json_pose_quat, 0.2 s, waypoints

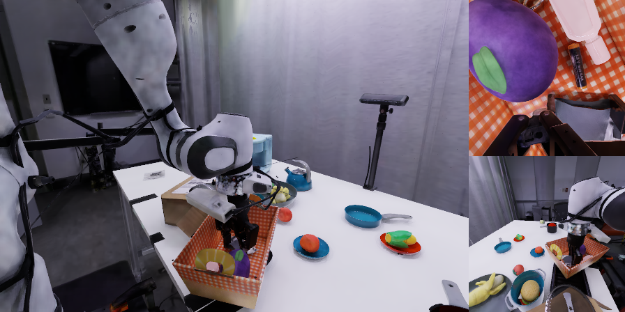R 407 15 54, -3 0 -100, -11 99 0, 58. Camera 117 -400 446, 56 78 -27, 80 -59 -4
{"arm": {"position": [0.407, 0.015, 0.054], "rotation": [0.013, 0.055, -0.998, -0.001], "gripper": 0.058}}

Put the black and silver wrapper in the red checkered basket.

{"arm": {"position": [0.423, 0.016, 0.057], "rotation": [0.003, 0.051, -0.999, -0.002], "gripper": 0.017}}
